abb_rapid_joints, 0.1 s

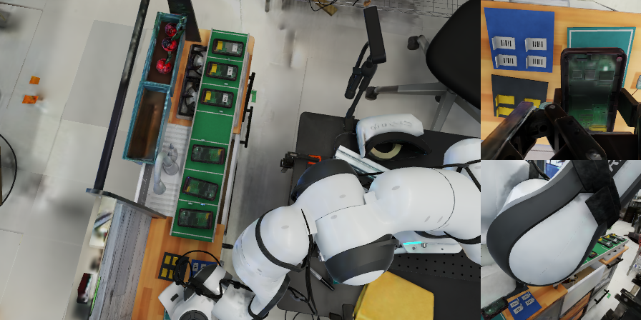R joints 16 59 17 -93 -45 154 56, 584 366 84, 17 1 -99, -14 99 -1, 59. Camera 455 201 1291, 5 -24 -97, -98 -19 0
MoveAbsJ [15.7,58.7,16.6,-92.8,-45.5,153.8,56.2], vmax, fine, tool0;
g_MoveTo 58.8;

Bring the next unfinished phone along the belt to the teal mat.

MoveAbsJ [18.2,65.8,16.0,-84.5,-45.1,153.2,56.1], vmax, fine, tool0;
g_MoveTo 18.6;
